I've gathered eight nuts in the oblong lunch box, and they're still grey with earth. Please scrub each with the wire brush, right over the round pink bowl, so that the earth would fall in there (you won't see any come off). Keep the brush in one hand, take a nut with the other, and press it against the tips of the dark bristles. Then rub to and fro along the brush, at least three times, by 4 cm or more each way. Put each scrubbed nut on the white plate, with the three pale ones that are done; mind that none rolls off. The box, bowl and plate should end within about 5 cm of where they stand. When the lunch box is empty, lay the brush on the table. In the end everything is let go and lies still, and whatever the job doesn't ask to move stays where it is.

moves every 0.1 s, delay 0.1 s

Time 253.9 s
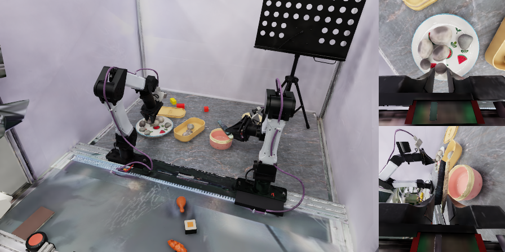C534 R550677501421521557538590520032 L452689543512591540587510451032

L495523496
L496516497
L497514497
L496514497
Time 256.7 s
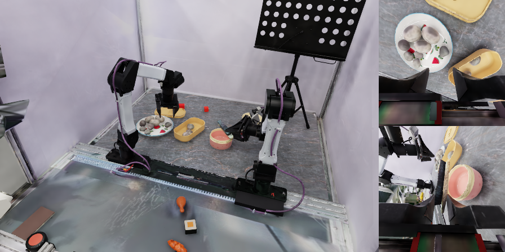C534 R550677501421521557538590520032 L479681544482592534595506532065

L560503504505442500500
L553503506504457500500
L547503507503472499500
L523498502502484501500
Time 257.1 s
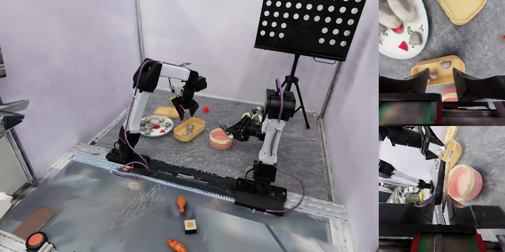C534 R550677501421521557538590520032 L502686549474592527574501568065

L506493498501490502500
L494491493500494503500
L492491492499496504500
L493491493500497504500
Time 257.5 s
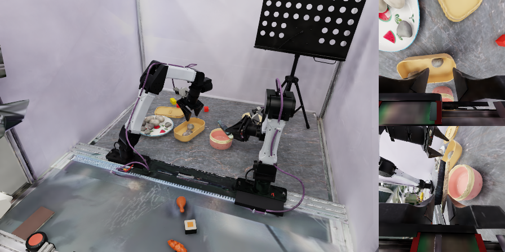C534 R550677501421521557538590520032 L505686550473592527569499572065

L494491493500498503500
L495492494500499503500
L496494495
L497494498
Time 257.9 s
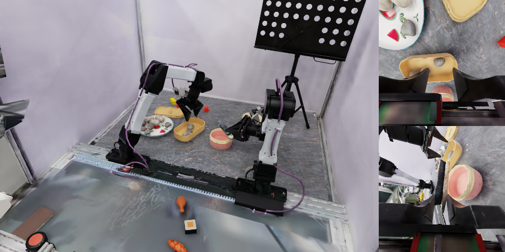C534 R550677501421521557538590520032 L504685548470592525567502574065

L498495501
L498496502
L499497502
L500497502
